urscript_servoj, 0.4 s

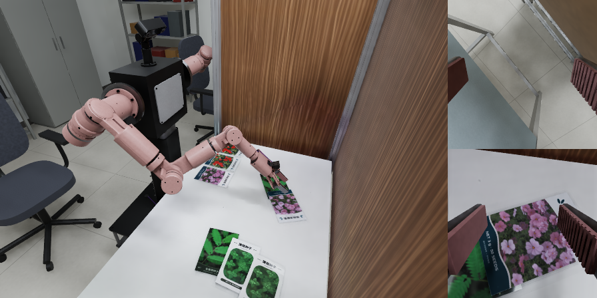R joints -47 93 71 -79 -3 75 29, 615 -114 99, 72 11 -69, 15 -99 0, 62. L joints -142 -36 87 -131 -94 135 -26, 358 502 325, 30 -2 -95, -66 -73 -19, 81. Camera 620 -878 775, -28 78 -56, 94 34 0
servoj([-0.8153, 1.6251, 1.2371, -1.3874, -0.0452, 1.3043, 0.5110]) # right
rq_move(61) # right
servoj([-2.4756, -0.6354, 1.5193, -2.2785, -1.6369, 2.3545, -0.4535]) # left
rq_move(0) # left

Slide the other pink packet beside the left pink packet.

servoj([-0.8327, 1.6546, 1.2531, -1.2906, -0.1756, 1.2415, 0.6412]) # right
rq_move(63) # right
